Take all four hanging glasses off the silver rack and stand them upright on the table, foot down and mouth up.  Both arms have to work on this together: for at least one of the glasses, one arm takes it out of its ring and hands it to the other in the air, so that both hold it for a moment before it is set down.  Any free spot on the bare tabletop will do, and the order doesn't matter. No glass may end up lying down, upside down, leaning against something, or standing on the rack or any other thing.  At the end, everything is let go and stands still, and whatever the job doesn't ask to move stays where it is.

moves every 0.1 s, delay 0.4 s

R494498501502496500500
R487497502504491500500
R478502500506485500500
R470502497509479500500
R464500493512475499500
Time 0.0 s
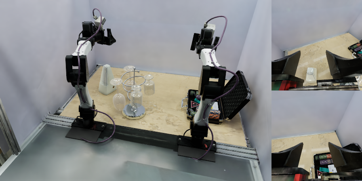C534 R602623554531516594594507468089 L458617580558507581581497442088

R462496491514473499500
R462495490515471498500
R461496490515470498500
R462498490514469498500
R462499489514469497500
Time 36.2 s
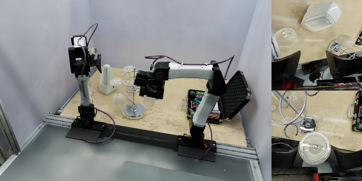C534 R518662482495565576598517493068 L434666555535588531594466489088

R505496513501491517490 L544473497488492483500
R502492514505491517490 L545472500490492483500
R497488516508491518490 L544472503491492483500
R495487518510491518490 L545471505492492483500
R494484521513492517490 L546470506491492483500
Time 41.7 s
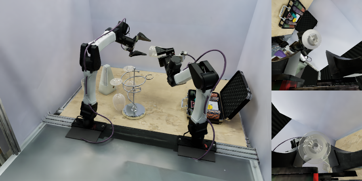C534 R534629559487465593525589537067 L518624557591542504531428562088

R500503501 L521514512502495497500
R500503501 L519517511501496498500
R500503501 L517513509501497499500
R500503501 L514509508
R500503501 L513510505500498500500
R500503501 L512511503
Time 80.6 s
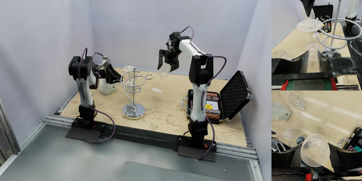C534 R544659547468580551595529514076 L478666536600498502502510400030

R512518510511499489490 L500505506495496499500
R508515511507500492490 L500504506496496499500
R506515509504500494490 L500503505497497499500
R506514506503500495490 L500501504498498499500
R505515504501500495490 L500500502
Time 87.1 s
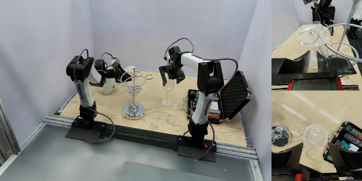C534 R553672532485581557596499527088 L492666538600496503503510401023

R499504503 L500502499
R499504503 L499502500
R499504503 L500502499
R499504502 L500502500
R499503501 L500502499
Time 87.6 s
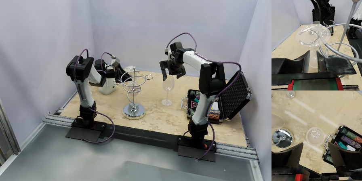C534 R552665533483576563596499527088 L492666538600496503503509401023

L500502500
L500502500
L500502500
L500502500
L500502500
L500502500
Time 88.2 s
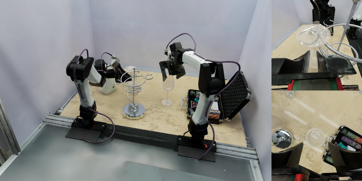C534 R552666534483576563596499527088 L492666538600496503503509400023

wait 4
L501502501499499500500
L502502502498498500500
L504502502
L505501501499499500500
L506500500
L505499499501500500500
L504499500
L502498501
L502498502
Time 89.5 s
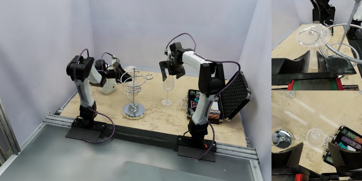C534 R552666534483576563596499527088 L492666538600496503503508400023

L501498502
L501498502
L501498502
L501498501
L501498501
L500498501
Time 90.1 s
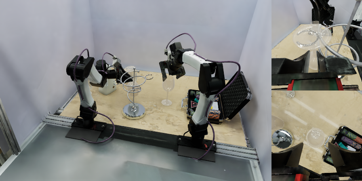C534 R552666534483576563596499527088 L493667537600496503503507400023

L500497501
L500498501
L500498501
L500497500
L500498500
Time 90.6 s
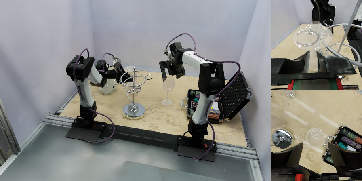C534 R552666534483576563596499527088 L494667538600496503503508400023

L500498500
L500498500
L500498501
L500498500
L500498500
L500498500
L500498500
L500498500
L500498500
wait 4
L500500500499500500477
L500500500499500500477
L500500500499500500487
L500501500499500500491
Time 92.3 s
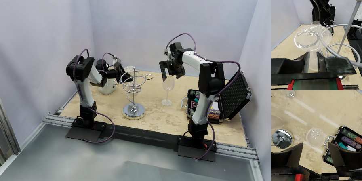C534 R552666534483576563596499527088 L494666538600496503503509400023

L500501500499500500491
L500500500500500500491
L500502499498501501491
L500504499497501501491
L499500498497502501491
L499496497497502501491
L497492501498502501491
L495489505
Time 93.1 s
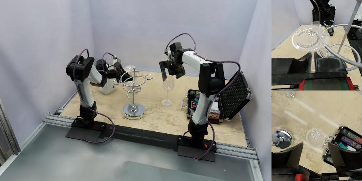C534 R552666534483576563596499527088 L494666538600496503504509400010

R499499501501500501500 L494486509
R497498502502499502500 L493486513502501500491
R497494505503501505500 L494488513503502499491
R496488509505503507500 L494491514503502499491
R496476515508507512500 L494495517
